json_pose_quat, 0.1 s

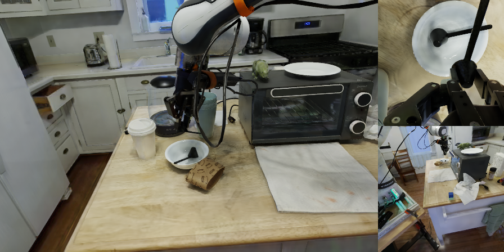R 785 131 127, 12 20 -97, -2 98 19, 28. Camera 298 471 424, 71 -53 -46, -63 -78 -7
{"arm": {"position": [0.785, 0.131, 0.127], "rotation": [0.062, -0.003, 0.993, 0.098], "gripper": 0.028}}

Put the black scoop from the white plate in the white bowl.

{"arm": {"position": [0.789, 0.139, 0.089], "rotation": [0.065, -0.003, 0.993, 0.098], "gripper": 0.000}}
